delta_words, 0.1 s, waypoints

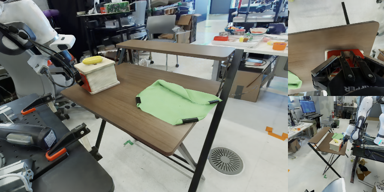R -326 288 640, 16 95 27, -69 -9 72, 23. Camera 342, -5 52 85, 99 10 0

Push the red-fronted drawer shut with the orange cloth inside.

R right 13 up 2 away 3 ccw 2 tipright 1 close 23
